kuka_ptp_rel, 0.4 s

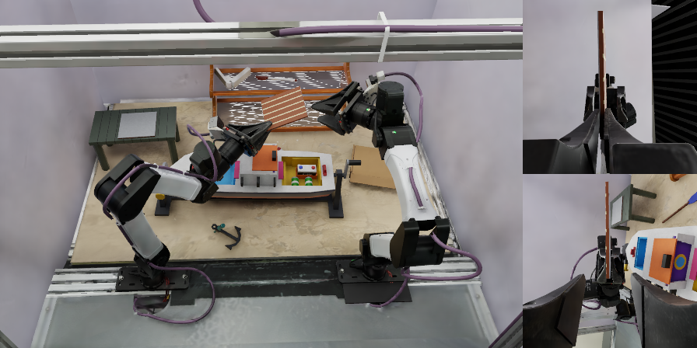R joints 3 54 65 -24 -40 63, 265 -156 380, 71 68 -19, 10 -36 -93, 51. L joints -45 83 34 68 -1 -101, 275 -18 325, 68 -66 33, -9 37 93, 5. Camera -638 29 1172, 66 -2 -75, -4 -100 0

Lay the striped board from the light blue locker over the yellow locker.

R: PTP_REL {A1 3.91, A2 1.87, A3 -0.69, A4 3.18, A5 3.96, A6 1.03}
R: GRIP(51.4)
L: PTP_REL {A1 -0.02, A2 0.15, A3 0.00, A4 0.26, A5 -0.27, A6 -0.09}
L: GRIP(0.0)
